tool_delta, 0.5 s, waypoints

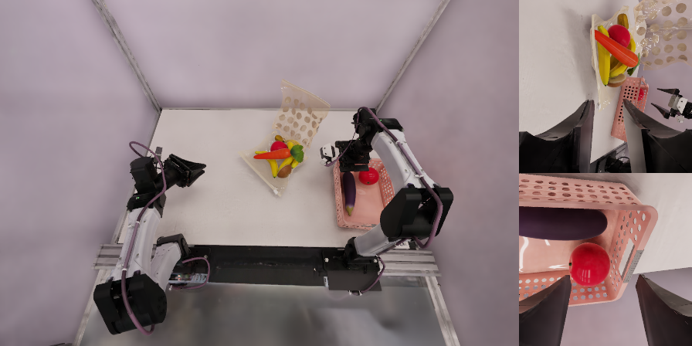R 351 684 442, -4 98 20, -6 -20 98, 61. L -220 656 404, 43 39 81, 39 -89 23, 27. Camera 838, 0 87 50, 100 1 0

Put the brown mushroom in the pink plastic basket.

R704521508517504436494 L500500500500500500499
